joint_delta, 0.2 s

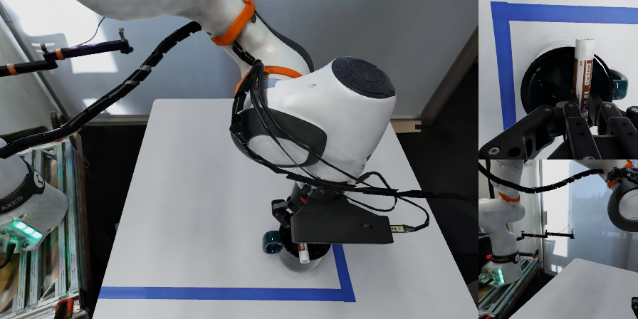R joints -18 24 -11 -115 4 137 -100, 522 -297 112, -3 -2 -100, -92 39 2, 17. Camera 319 -480 631, 24 58 -78, 93 -37 0

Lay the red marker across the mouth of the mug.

R485513513511525510470484
